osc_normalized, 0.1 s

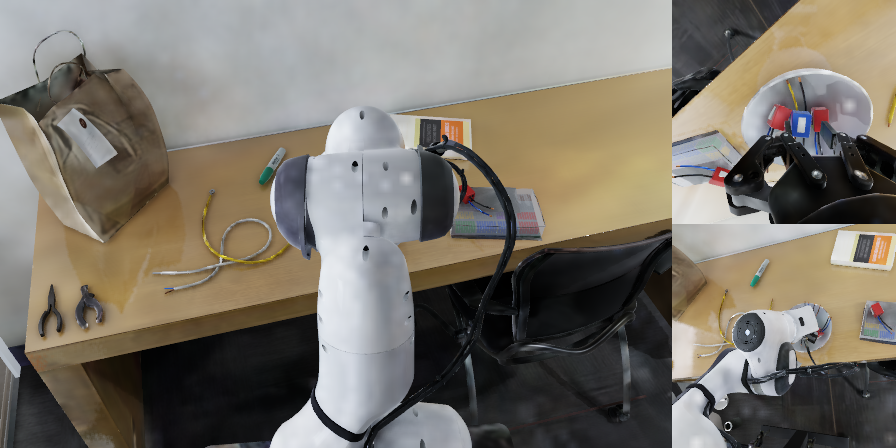R 634 -96 70, 29 -14 -95, 47 88 1, 49. Camera -342 69 1101, 68 -6 -73, -10 -100 -1

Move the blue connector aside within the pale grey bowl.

[0.010, -0.006, -0.031, 0.000, 0.000, 0.000, -0.07]
